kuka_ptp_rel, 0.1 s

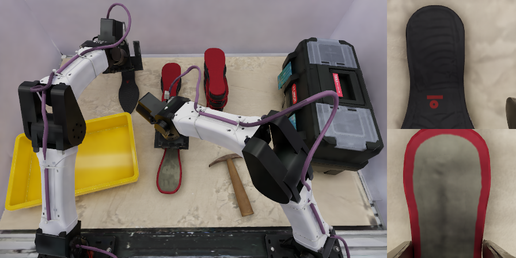R joints 52 129 102 -48 15 52, 303 59 36, 33 4 -94, -3 -100 -6, 51. L joints -8 140 122 -29 -12 -11, 613 249 79, 68 11 -72, 15 -99 -1, 89. Camera 0 -7 694, 49 -1 -87, -1 -100 0

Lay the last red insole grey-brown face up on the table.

R: PTP_REL {A1 -0.01, A2 0.09, A3 -0.01, A4 0.07, A5 0.03, A6 -0.03}
R: GRIP(10.7)
L: PTP_REL {A1 0.01, A2 0.04, A3 0.05, A4 0.02, A5 -0.02, A6 -0.03}
L: GRIP(90.2)
